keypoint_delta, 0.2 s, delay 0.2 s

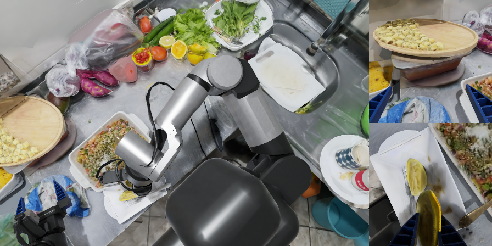R -152 841 41, -24 96 -15, -18 11 98, 21. L -450 797 4, -46 28 84, 88 -1 48, 102. Camera 959, 0 96 28, 100 0 0

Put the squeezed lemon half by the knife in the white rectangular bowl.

R496534493492502522500497481 L500499500499500501499500500
